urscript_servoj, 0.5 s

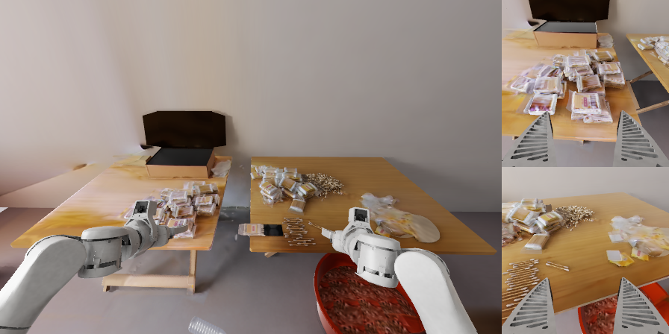R joints -60 -13 1 -133 54 -64 -57, 542 -292 71, 73 -22 -65, -29 -96 0, 119. L joints 62 37 -10 -129 -69 60 39, 556 324 92, 76 3 -64, 4 -100 0, 119. Base. Camera 42 27 634, 87 1 -50, 0 -100 0
servoj([-1.0436, -0.2198, 0.0155, -2.3162, 0.9485, -1.1119, -0.9962]) # right
rq_move(3) # right
servoj([1.0850, 0.6488, -0.1722, -2.2602, -1.2053, 1.0473, 0.6825]) # left
rq_move(3) # left
set_base([0.000, 0.000, 0.0000])

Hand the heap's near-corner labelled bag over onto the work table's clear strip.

set_base([0.025, -0.002, -0.0007])
